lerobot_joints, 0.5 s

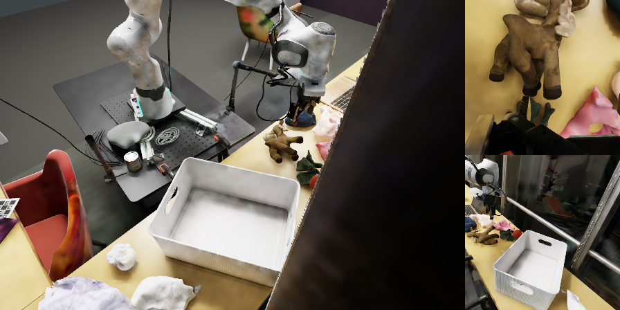R joints 36 27 -1 -109 4 136 30, 512 370 174, -1 4 -100, -5 100 4, 88. Camera 964 -311 827, -53 41 -74, 61 79 0
{"j1.pos": 36.3, "j2.pos": 26.5, "j3.pos": -1.3, "j4.pos": -109.3, "j5.pos": 3.8, "j6.pos": 136.4, "j7.pos": 29.7, "grip.pos": 100}

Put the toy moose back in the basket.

{"j1.pos": 37.9, "j2.pos": 25.7, "j3.pos": -3.3, "j4.pos": -109.7, "j5.pos": 1.1, "j6.pos": 135.2, "j7.pos": 34.3, "grip.pos": 100}
